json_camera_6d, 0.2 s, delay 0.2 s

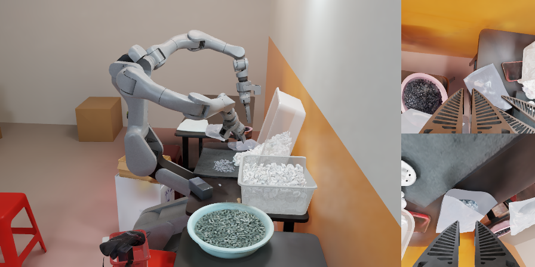R 233 34 2157, 33 50 80, -69 -45 56, 34. L 290 -79 2238, 17 95 26, -2 27 -96, 17. Camera 819, 0 -94 -34
{"right": {"position": [0.233, 0.034, 2.157], "rotation": [-0.641, 0.742, -0.196, -0.693, -0.450, 0.563], "gripper": 0.034}, "left": {"position": [0.290, -0.079, 2.238], "rotation": [0.986, -0.155, -0.061, -0.017, 0.271, -0.962], "gripper": 0.017}}

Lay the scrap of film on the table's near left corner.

{"right": {"position": [0.232, 0.020, 2.150], "rotation": [-0.642, 0.743, -0.191, -0.691, -0.453, 0.563], "gripper": 0.036}, "left": {"position": [0.290, -0.079, 2.238], "rotation": [0.986, -0.156, -0.060, -0.016, 0.271, -0.963], "gripper": 0.018}}
